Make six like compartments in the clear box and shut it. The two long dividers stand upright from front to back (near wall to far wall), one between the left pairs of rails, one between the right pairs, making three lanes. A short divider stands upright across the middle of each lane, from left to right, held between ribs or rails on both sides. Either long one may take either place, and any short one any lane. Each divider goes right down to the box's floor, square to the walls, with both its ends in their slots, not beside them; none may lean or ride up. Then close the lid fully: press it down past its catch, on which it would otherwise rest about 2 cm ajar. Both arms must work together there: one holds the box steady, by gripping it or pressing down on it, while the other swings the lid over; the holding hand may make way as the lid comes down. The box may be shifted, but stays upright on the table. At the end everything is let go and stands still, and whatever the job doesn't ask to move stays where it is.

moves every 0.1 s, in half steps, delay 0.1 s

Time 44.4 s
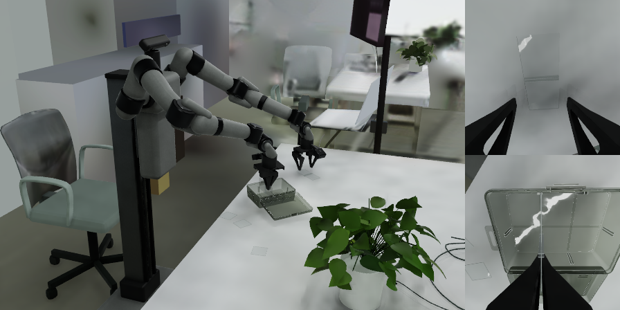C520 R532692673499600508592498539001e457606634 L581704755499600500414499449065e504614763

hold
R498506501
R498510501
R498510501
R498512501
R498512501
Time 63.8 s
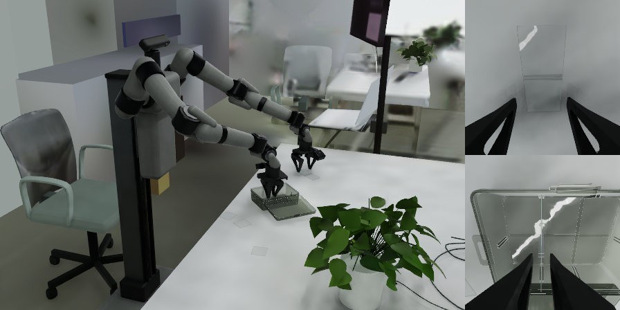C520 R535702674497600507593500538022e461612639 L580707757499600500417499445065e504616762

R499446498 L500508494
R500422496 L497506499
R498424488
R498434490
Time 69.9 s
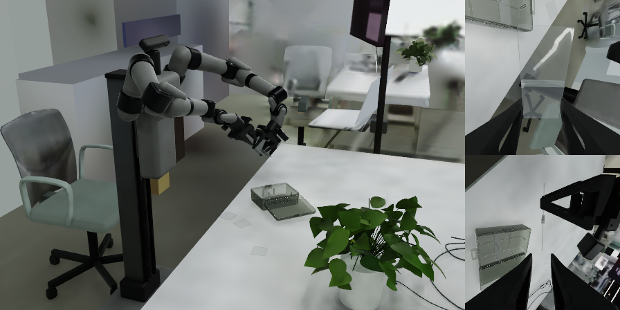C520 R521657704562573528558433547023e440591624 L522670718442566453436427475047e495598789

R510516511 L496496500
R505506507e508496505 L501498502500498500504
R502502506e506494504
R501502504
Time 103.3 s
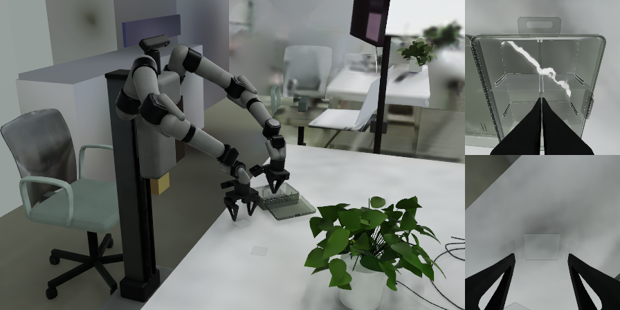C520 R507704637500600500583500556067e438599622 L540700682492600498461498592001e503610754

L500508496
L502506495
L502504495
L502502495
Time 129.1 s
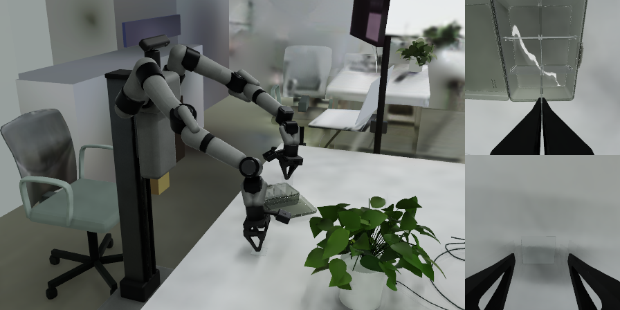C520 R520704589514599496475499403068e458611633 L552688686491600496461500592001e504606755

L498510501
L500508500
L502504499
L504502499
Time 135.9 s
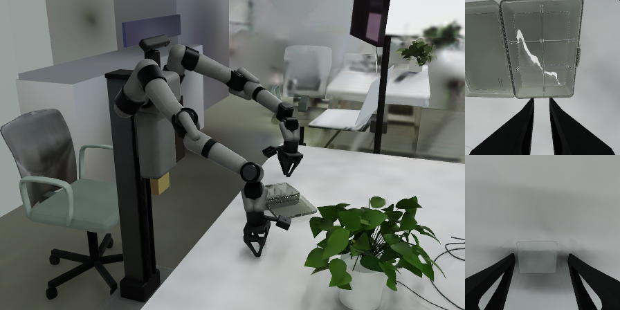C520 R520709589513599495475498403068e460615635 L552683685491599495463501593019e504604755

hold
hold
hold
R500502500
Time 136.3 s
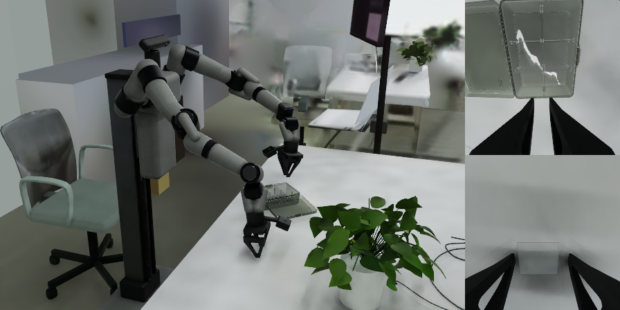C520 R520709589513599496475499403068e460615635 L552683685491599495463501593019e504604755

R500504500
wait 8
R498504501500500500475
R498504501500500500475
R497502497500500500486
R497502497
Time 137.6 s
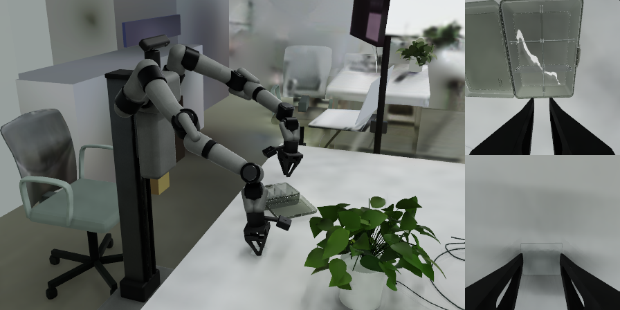C520 R521709590514599496475500403047e460615635 L552683685491599495463501593019e504604755

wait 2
R499502498500500500506
hold
R497502497
R497502499
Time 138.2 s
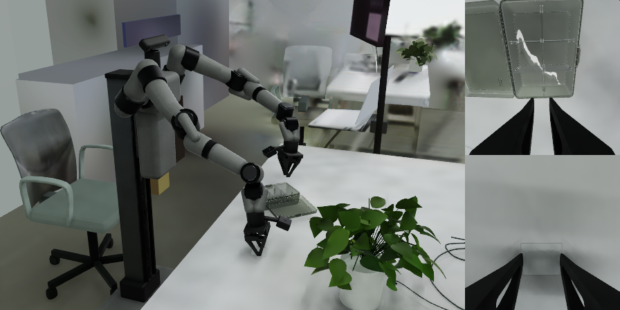C520 R521709589514599496475500403047e460615635 L552683685491599495463501593019e504604755

hold
R498482501
R497460499
R500410496
R504368488497500499500
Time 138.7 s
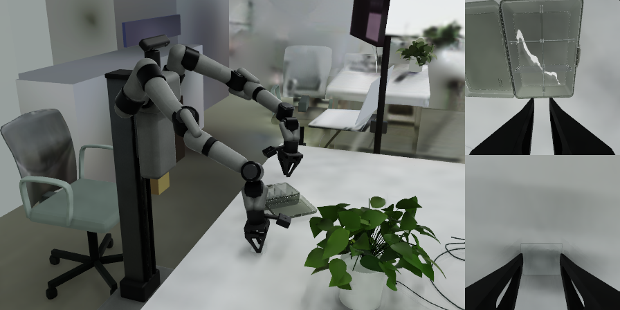C520 R520706594512599500477503403047e458610633 L552683685491599495463501593019e504604755

R504372505504488492500
R502400540512476487500e423438443
R482448562519470489500 L493494498494504502500
R475466560520468490500 L485488495488508507500
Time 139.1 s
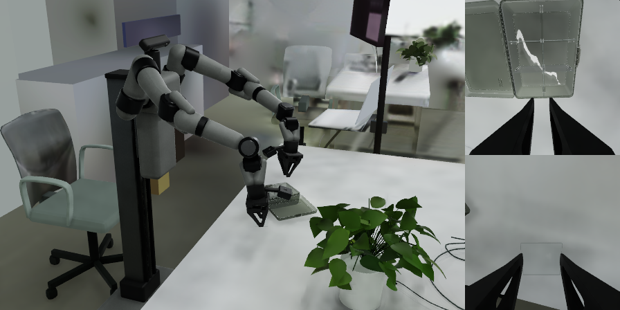C520 R521688601517598508490509401047e449599627 L552683685490599495463501593019e504604756

R482466566524466489500 L472478489475514513500
R491460574523466487500 L464468483464516518500
R492458571520466486500 L458466484460518519500
R488464571521466488500 L457468488461518521500
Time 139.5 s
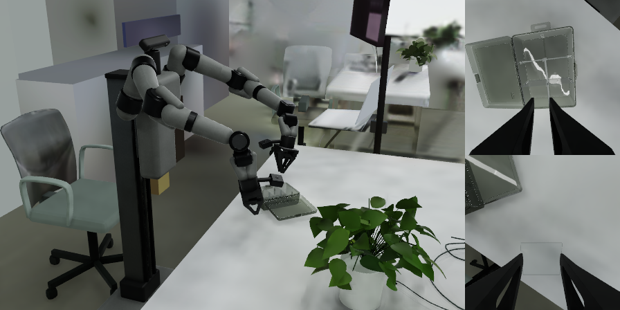C520 R517683619520593531518528406047e438593622 L544677682477595477474517595020e504605761

R488466571521464488500 L457468486459520522500
R488464573521464488500 L457466482459520522500
R487464575521464488500 L455468482461520521500
R487466575523466487500 L456468484461518521500
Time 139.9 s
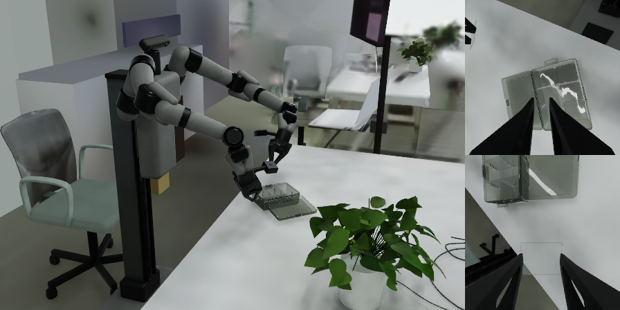C520 R514678633517586549541539417047e434590620 L536670679461582459484538591019e504609765

R487466575524466489500 L454468485461518521500
R487468573522464490500 L454470485462520523500
R485470576521464488500 L453470483462520523500
R486470578521464488500 L449470476461520521500
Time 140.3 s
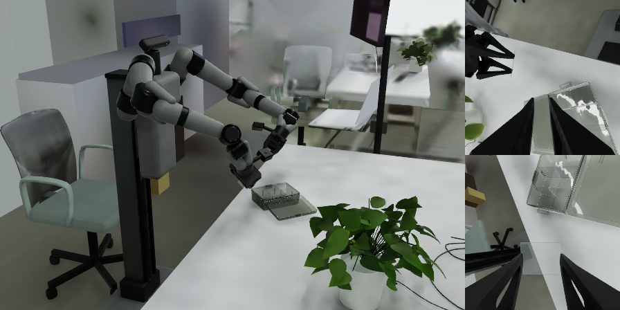C520 R511673649509575566563547438047e432590620 L527663677444562445487559580019e503615765

R486474565518468491500 L445490467473514514500
R487482556517474494500e500516496 L446512458484508508500
R491486540511482496500e500514496 L459516464491504503500
R495488527508488497500 L471514474
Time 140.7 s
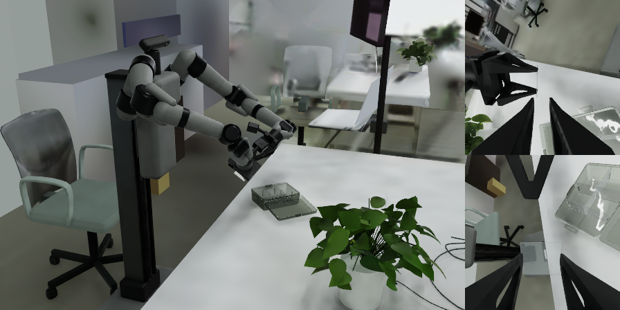C520 R508669662499565576576550458047e431591619 L517662672434547442489570570019e502622762

R501490508501494497500 L487508488
R504490505 L495504493
R505490502 L497504497
R504490500 L497504499
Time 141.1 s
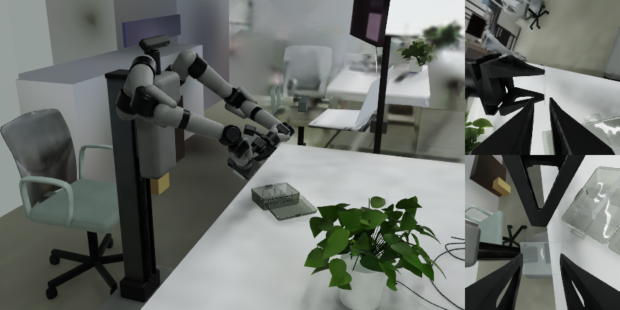C520 R508669664497564577577550461047e432592619 L515663669433546441489571569020e502624761

R504490500 L499504498
R504490500 L497504499
R504492500 L500504500
R502494499
hold
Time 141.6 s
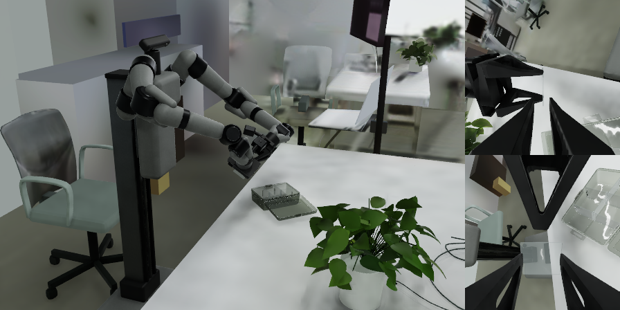C520 R508668664497564577578550462047e432592619 L515663669433546441488571569019e502624761

hold
hold
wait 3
L496504495
L491506493
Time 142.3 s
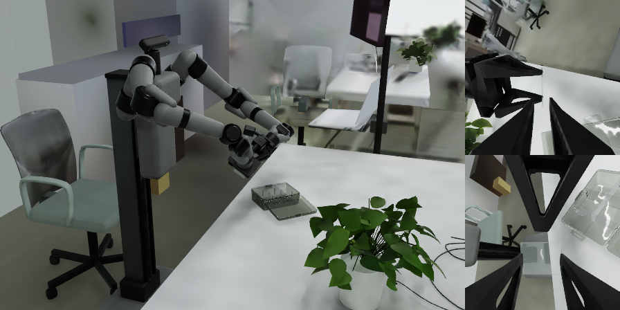C520 R508668664497564577578550462047e432592619 L515664669433547442489571569019e502625761

L481512484
L477516479
L477516479
L478512480
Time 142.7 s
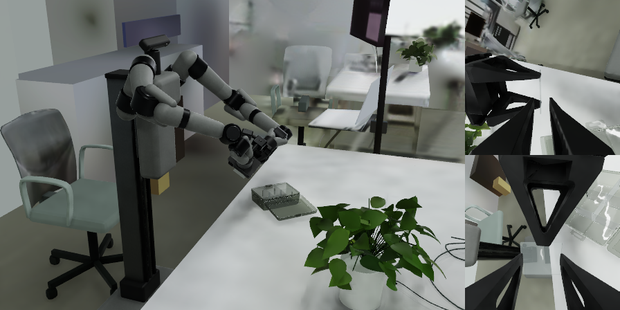C520 R508668664497564577578550462047e432592619 L512666666434547441489571569019e501626760

L484506487
L488504492
L494502496
L495500498
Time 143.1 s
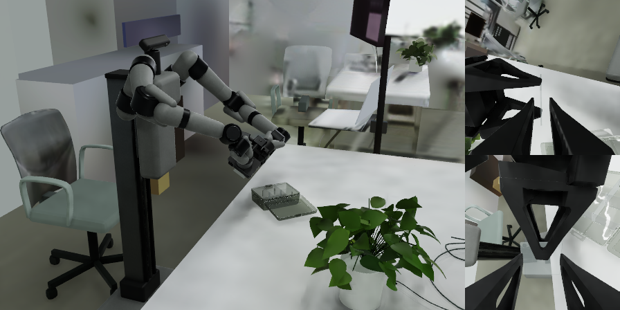C520 R508668664497564577578550462047e432592619 L509668664434546441488571569019e501628760

hold
hold
hold
L500502500502500499480
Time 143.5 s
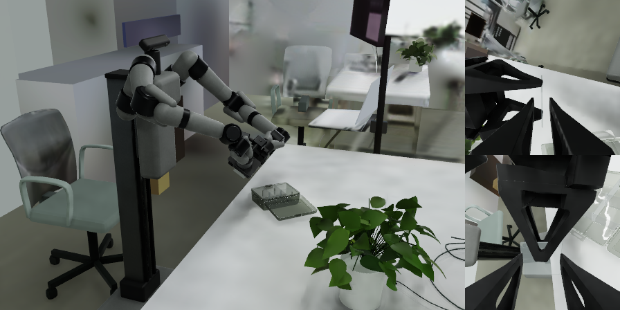C520 R508668664497564577578550462047e432592619 L509668664434546441488571569019e501628760

L500502500502500499480
L500500500500500500493
hold
hold
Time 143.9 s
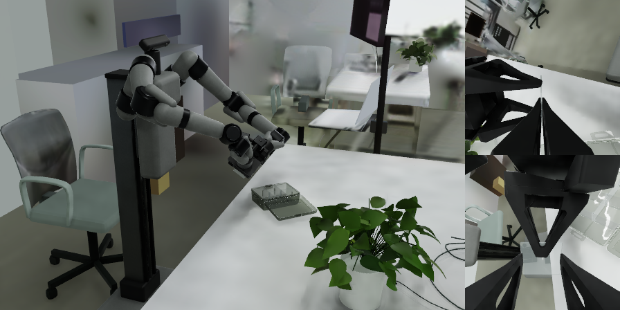C520 R508668664497564577578550462047e432592619 L509668664434546441488571569001e501628760

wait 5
R500500500500500500520
R500500500500500500520
R500500500500500500513
hold
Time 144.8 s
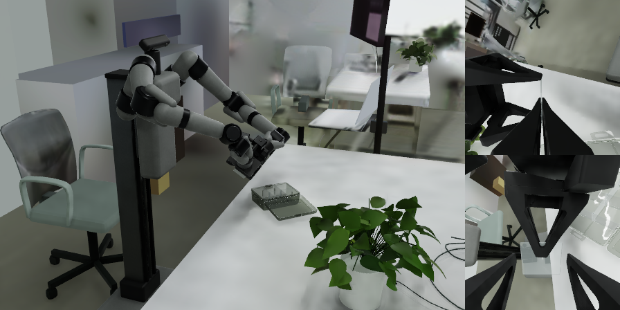C520 R508668664497564577578550462065e432592619 L509668664434546441488571569001e501628760

hold
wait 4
R501488485
R501476468
R513470444503514501500
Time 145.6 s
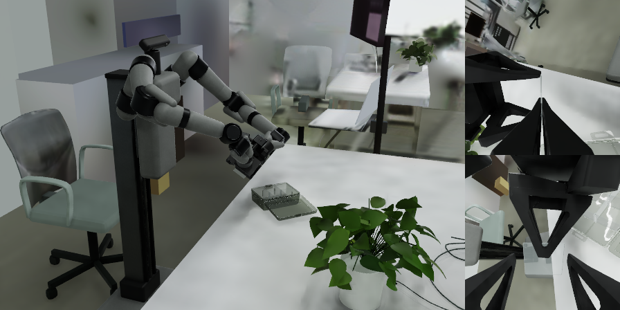C520 R508666664496563578579550464065e431591619 L509668664434546441488571569001e501628760

R520476422506528504500
R522504439512542508500 L505500502508496497500
R523532464517548511500 L511502507514492493500
R523552475517550513500 L522500513526486484499
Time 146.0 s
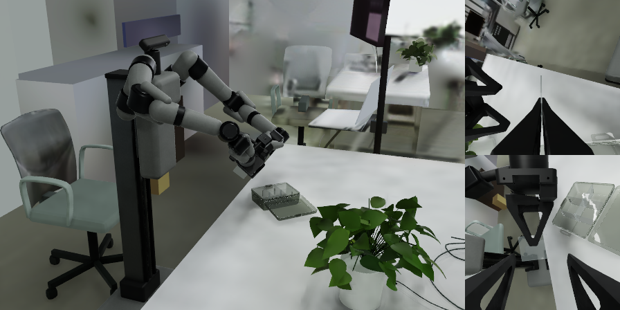C520 R514662653513556581568555451065e429591618 L508668663435549442488568572001e501625762

R522554473516550513500 L536502523537480478500
R525546469515552512500 L539500524540478475500
R526546467515552512500 L541498523540476475500
R522550466515550512500 L539500524540478477500
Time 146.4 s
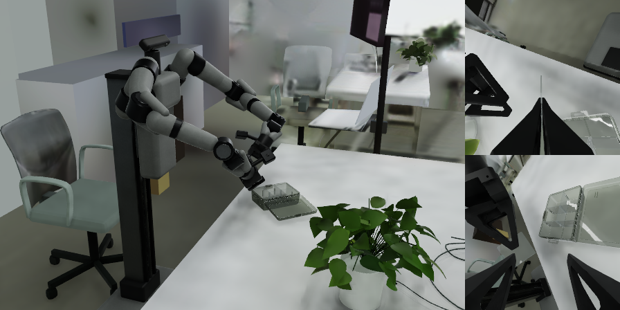C520 R520670650537548579544566439065e428598617 L514669667452573451484548586001e502614768

R522552466515550512500 L537500525540478477500
R524548468515550512500 L537498525542478474499
R524546468513550512500 L534498524542480474500
R519542470512544510500 L536496523540480477500
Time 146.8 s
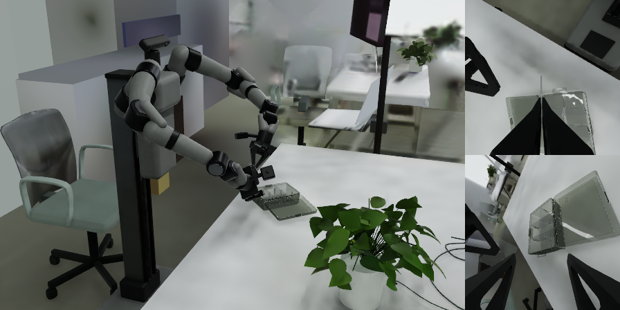C520 R525678645559543568517576437065e426604616 L521670671473591468475525593001e503603768

R514538474510538509500 L534496522540478477500
R509528479507526506500 L527500516538480477499
R504518488504516505500 L523504511539482479500
R502510493501508502500 L515530507525490487500
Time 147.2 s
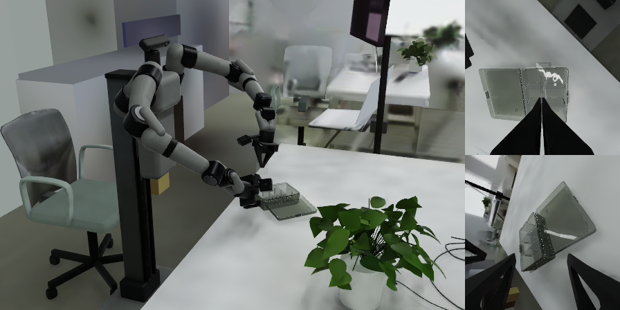C520 R528683642569542559503580440065e426607616 L528671676489599490463506593001e503597765

R500508496 L507552502511496494500
R499506496 L499560503
R499506496 L499554503
R499506496 L500532500
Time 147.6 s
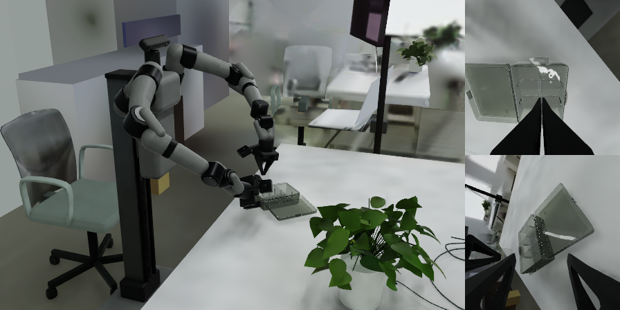C520 R528683642570542558502580440065e425608616 L529680677493600498461499592001e503599760

R499506496 L496518495
R499506496 L499508496
R499504498 L501504497
hold
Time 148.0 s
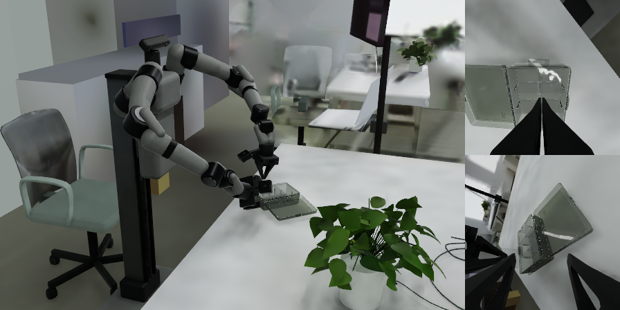C520 R528683641570542558501580440065e425608616 L529683677493600498460499592001e503601759

hold
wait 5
L499502498499502498500
L499506496
L496508495499504498500
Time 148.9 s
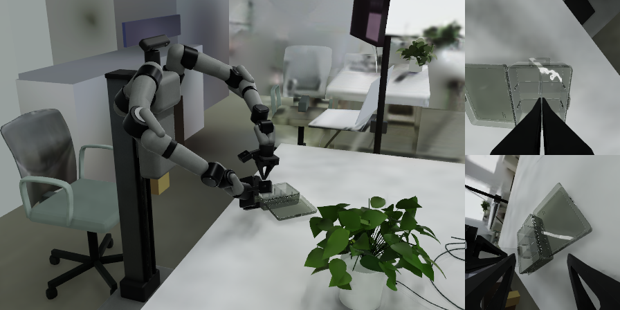C520 R528684641570542557501580440065e425608616 L529684677494600498461500592001e503601759

L497510497
L498512501
L500512500
L498512501
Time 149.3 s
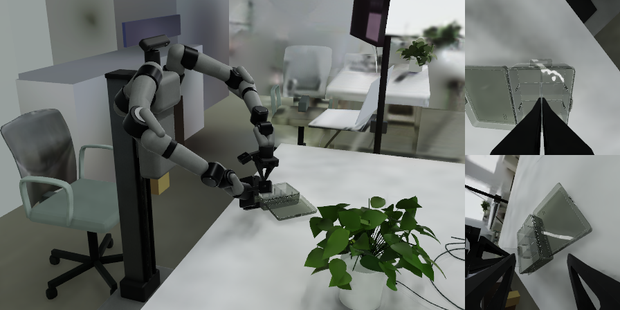C520 R528684641570542557501580440065e425608616 L529685676495600498461500592001e503602758

L497510499
L498512501
L498512501
L496512501
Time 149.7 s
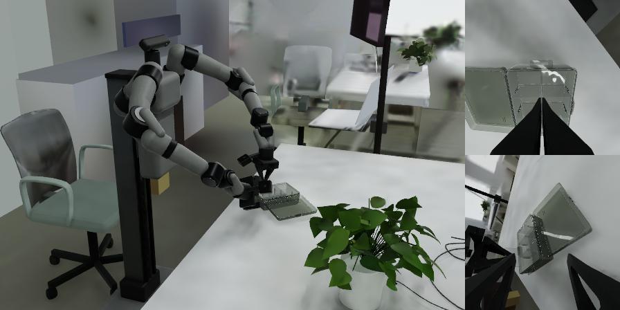C520 R528684641570542557501580440065e425608616 L529687676495600498461500592001e503603758

L498508501
L498506501
L500506500
L498508501
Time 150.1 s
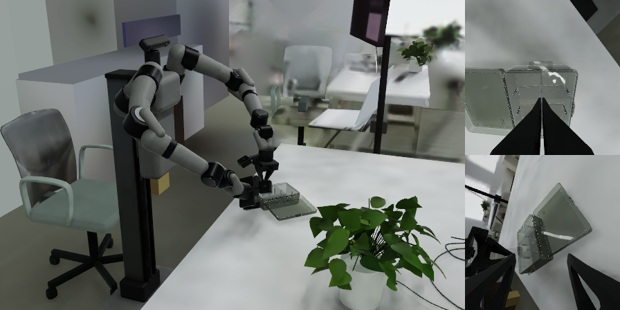C520 R528684641570542557501580440065e425608616 L529689676495600498461500592001e503604757

L497508499
L496508500
L496506500
L496508500
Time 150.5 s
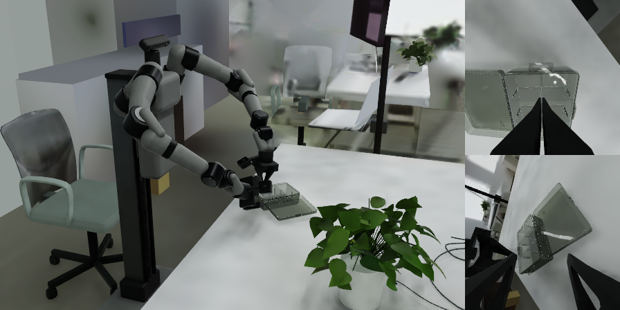C520 R528684641570542557501580440065e425608616 L529690676495600498462500592001e503604757

L497508499500502500500
L498508501500504500500
L500508500
L500510500
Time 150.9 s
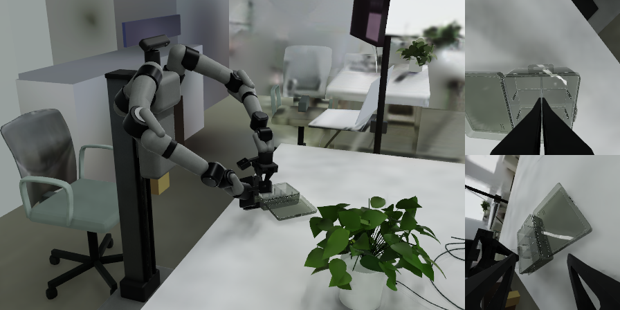C520 R528684641570542557501580440065e425608616 L529691676495600498463500593001e503605757

L498512501
L498512501
L498510501
L498510501
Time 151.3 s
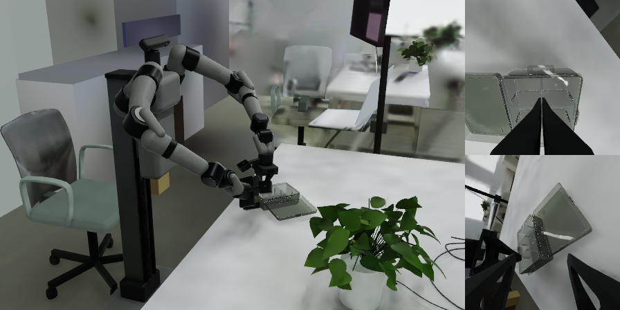C520 R528684641570542557501580440065e425608616 L529693676495600498463500593001e503606756

L497508499
L496508501
L498508501500498500499
L497508499
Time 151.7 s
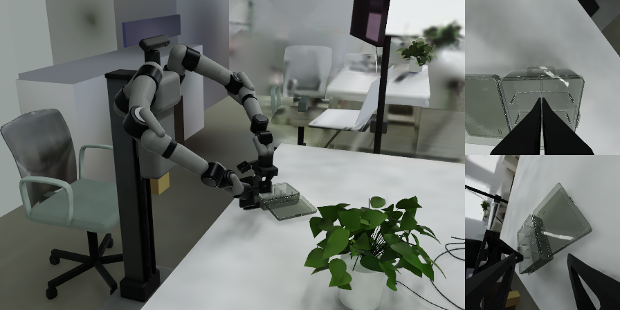C520 R528684641570542557501580440065e425608616 L529694676495600498463500593001e503607756

L500508500500496500500
L500508500
L500510500
L500512500
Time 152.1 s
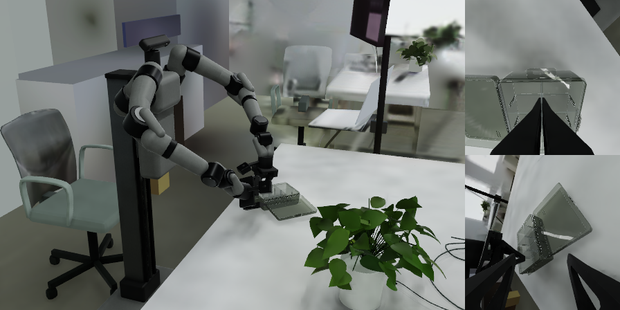C520 R528684641570542557501580440065e425608616 L529695676495600497461500592001e503608756

L501512502
L499510503
L499510503
L501512502
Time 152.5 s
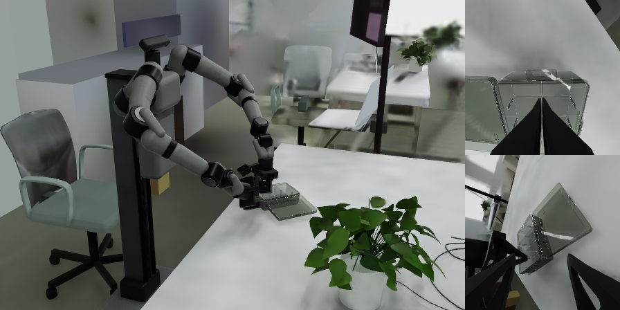C520 R528684641570542557501580440065e425608616 L529697676495600497461500592001e503609755

L501512502
L500510500
L498510501
L497512499
